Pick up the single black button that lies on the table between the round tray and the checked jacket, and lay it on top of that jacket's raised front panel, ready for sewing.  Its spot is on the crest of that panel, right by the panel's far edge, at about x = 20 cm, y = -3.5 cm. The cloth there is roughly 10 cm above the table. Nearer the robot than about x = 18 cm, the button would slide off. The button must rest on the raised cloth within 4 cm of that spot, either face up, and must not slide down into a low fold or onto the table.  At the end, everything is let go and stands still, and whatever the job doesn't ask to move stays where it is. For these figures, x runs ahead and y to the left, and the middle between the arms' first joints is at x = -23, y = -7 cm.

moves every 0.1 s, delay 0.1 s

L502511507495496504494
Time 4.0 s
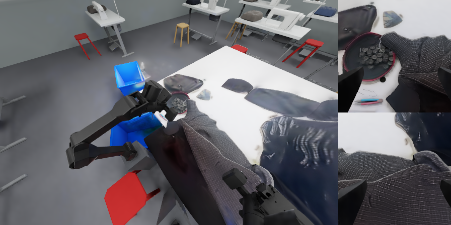C560 R577611236561564548561502420086 L503610327560563549563500422086

L503521514489492507494
L505536523485489510487
L506545528483488511492
L507550529482487512484
L506551527482487512495
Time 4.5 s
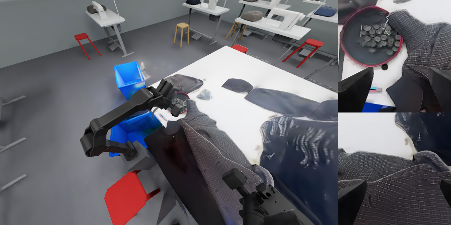C560 R577611236561564548561502420086 L505625336543581541575494434063

L505551524482487512483
L505552522483487512494
L504554518482487512483
L503555515482487512500
L502547509484488511494
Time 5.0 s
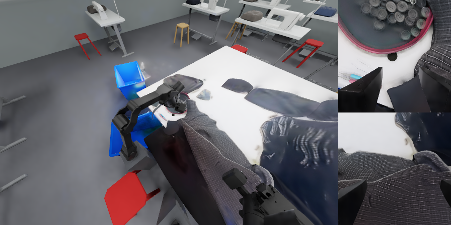C560 R577611236561564548561502420086 L508652348516597519589494455035

L501540505485489510506
L500527502488491508500
L500518500490493507500
L500508500495496504500
hold
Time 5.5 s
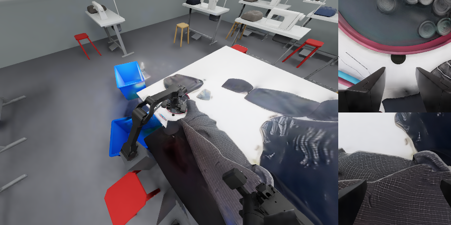C560 R577611236561564547561502420086 L508668349499600499596500471034

hold
hold
hold
L500511499500501498500
L500522499501501497500
L501525499
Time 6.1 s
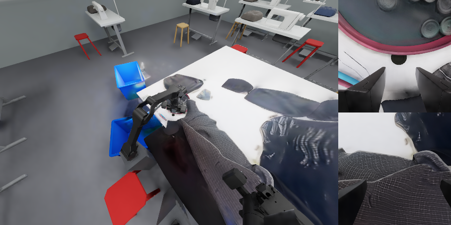C560 R576611236561564547561502420086 L508670349499600499596500472034

L501519500
L500513501
L499510500
L500506500
L500504500
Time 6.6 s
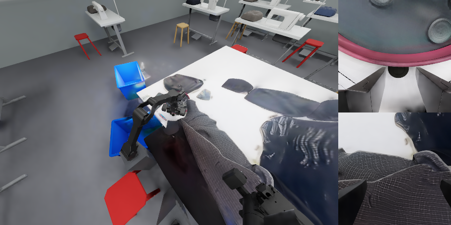C560 R576611236561564547561502420086 L508679349501600499596498471034

L500503500500500500495
L500503500500500500495
L500500500500500500490
L500497499500500500490
L500498500500500501495
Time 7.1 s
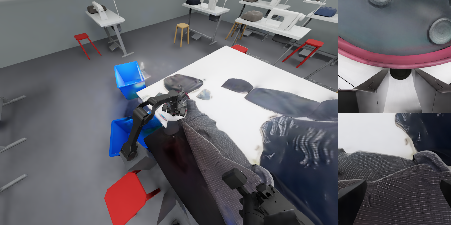C560 R576611236561564547561502420086 L508680349502600499596498471026

L500498501501500500490
L500499501501500500495
L500500500500500500495
L501500500500500500490
L500500500500500500495
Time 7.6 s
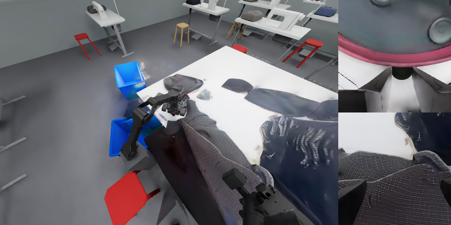C560 R576611236561564547561502420086 L508679349501600499596498471020

L500500500500500500495
L500500500500500500495
L500500500500500500505
L499499497
L497497493
L499489493
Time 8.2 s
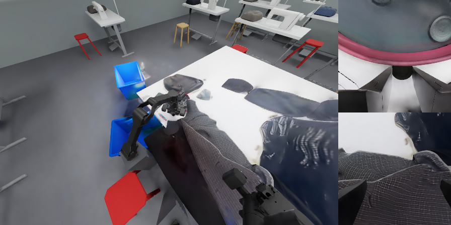C560 R576611236561564547561502420086 L508679348501600499596499471020

L500481496
L503467492500505498500
L506457487500510495500
L515451478499513494500
L522451471499514494500
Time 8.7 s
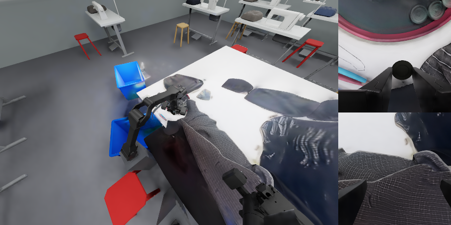C560 R576611236561564547561502420086 L509665344505600499593495463020

L529458463499514494500
L533464460499514493500
L537474457499514494500
L539480454499514494500
L540487453499514493500
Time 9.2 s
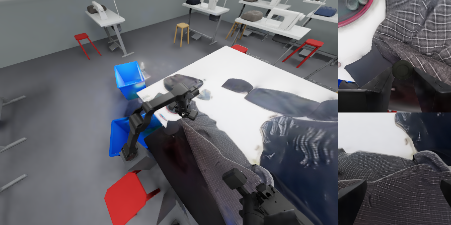C560 R576611236561564547561502420086 L525646325515599495580485442020

L540492452499514493500
L534496458499512494500
L529499465500511495500
L520500476500509496500
L513501484499508497500
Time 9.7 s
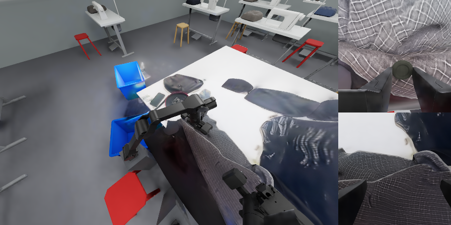C560 R576611236561564547561502420086 L542644304523597489564477426020

L506501493499504498500
L502500498
hold
hold
hold
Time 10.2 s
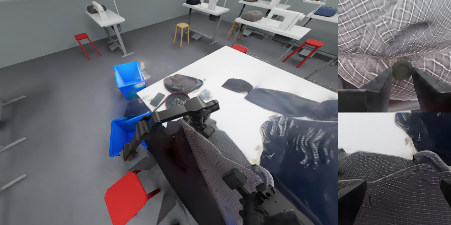C560 R576611236561564547561502420086 L545644301525596487559475424020

hold
L501509497497501502500
L503518494494501504500
L503518494494501505500
L502512497495501504500
L501506498497500502500
L501505499
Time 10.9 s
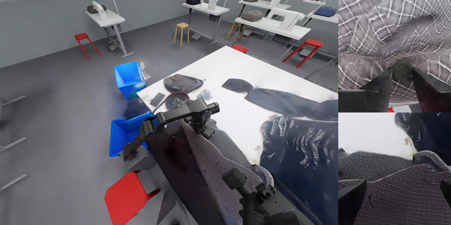C560 R576611236561564547561502420086 L545650299519596480560472425020

L501503500
hold
hold
hold
L500500500500500500518
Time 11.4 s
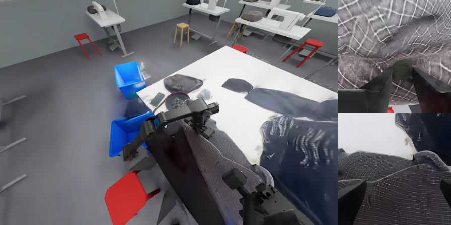C560 R576611236561564547561502420086 L546651299519596479560472425020

L499500500500500500518
L498494501500500500519
L496488502500500500505
L491477503508500496523
L486470504515499492519
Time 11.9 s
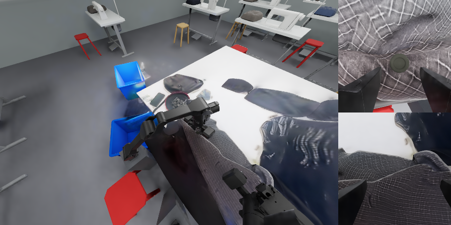C560 R576611236561564547561502420086 L545649299518596479561472426044

L484472502518499491516
L484477501517499492500
L490489500509499496500
L497495501503499499500
hold
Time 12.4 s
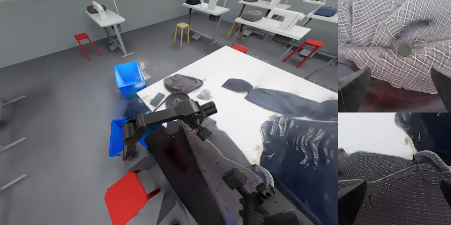C560 R576611236561564547561502420086 L538637300530595503558484420070

hold
hold
hold
hold
hold
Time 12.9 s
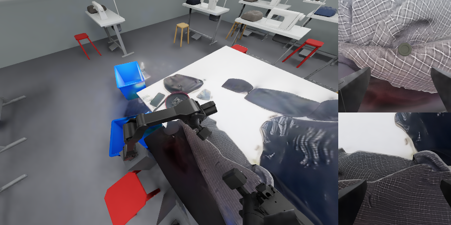C560 R576611236561564547561502420086 L538637300530595502559484421070

hold
hold
hold
hold
hold
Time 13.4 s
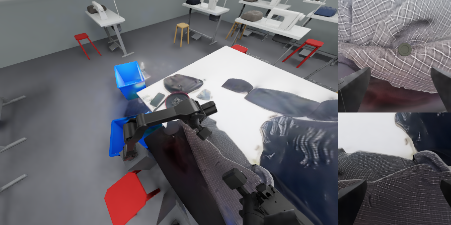C560 R576611236561564547561502420086 L538637300530595502559484421070

hold
hold
hold
hold
hold
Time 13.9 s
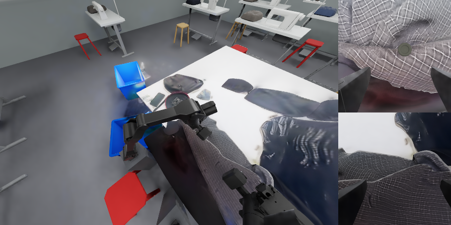C560 R576611236561564547561502420086 L538637300530595502559484421070

done
